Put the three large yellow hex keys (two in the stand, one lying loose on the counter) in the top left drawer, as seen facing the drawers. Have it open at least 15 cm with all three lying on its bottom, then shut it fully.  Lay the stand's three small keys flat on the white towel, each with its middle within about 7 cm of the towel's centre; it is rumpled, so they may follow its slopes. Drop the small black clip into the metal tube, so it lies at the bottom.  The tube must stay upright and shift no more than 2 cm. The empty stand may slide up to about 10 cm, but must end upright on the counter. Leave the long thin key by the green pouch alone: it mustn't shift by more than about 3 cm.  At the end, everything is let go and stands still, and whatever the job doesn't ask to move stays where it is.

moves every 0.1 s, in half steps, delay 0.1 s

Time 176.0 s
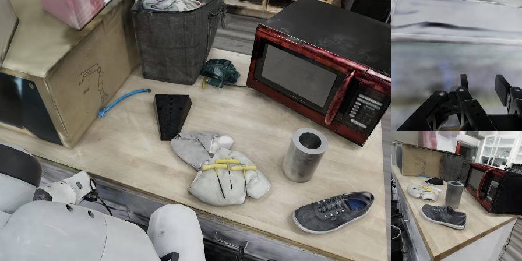C548 R404736383496582557402486513049e427599293

R491482435489498504520
R496486442489498504511
R498486447489500504500
R500488451489500504500
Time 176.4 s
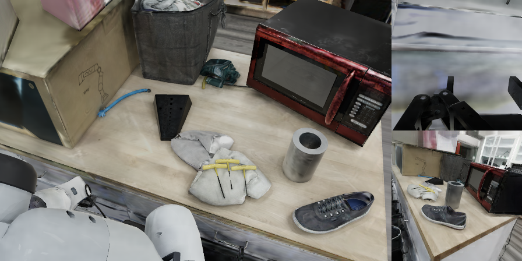C548 R402735378494583556402485512070e428598289

R499488453489500504500
R499488453490500502500
R498490452490500502500e524474470
R499490457492500503500
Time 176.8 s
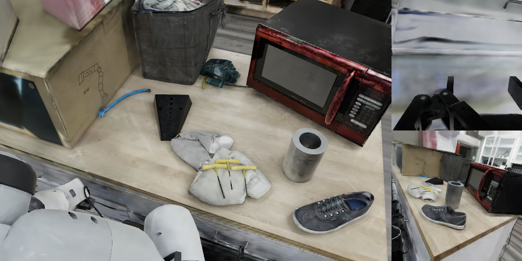C548 R401734375494583555402484513070e429597288

R499490462493498501500
R505492469493498501500
R506492471493498501500
R506492471493498501500
